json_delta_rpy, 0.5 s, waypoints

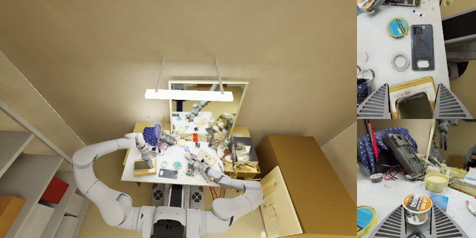R 562 -92 39, 67 66 -35, 70 -71 0, 46. L 441 189 152, -2 -23 -97, -100 10 0, 87. Camera -96 -50 1313, 65 4 -76, 5 -100 -1

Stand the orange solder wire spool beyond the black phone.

{"right": {"position": {"x": -0.1, "y": 1.2, "z": -8.8}, "rotation": {"roll": 0.4, "pitch": -0.2, "yaw": 0.1}, "grip": 0.33}, "left": {"position": {"x": -0.1, "y": -0.1, "z": 0.0}, "grip": 0.74}}
